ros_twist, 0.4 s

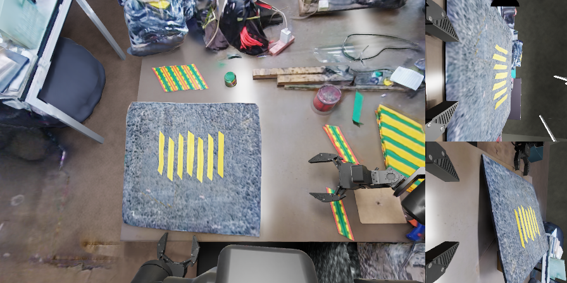R 332 -198 118, 7 80 -59, 100 -5 5, 108. L 130 277 25, 100 -4 -6, -4 -100 0, 108. Camera 168 22 990, 33 14 -93, 4 -99 -13

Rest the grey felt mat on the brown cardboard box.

right_twist: {linear: {x: -0.001, y: 0.001, z: 0.000}, angular: {x: 0.00, y: 0.00, z: 0.00}}
right_gripper: {position: 0.108}
left_twist: {linear: {x: -0.045, y: 0.004, z: 0.072}, angular: {x: 0.00, y: 0.20, z: 0.14}}
left_gripper: {position: 0.108}
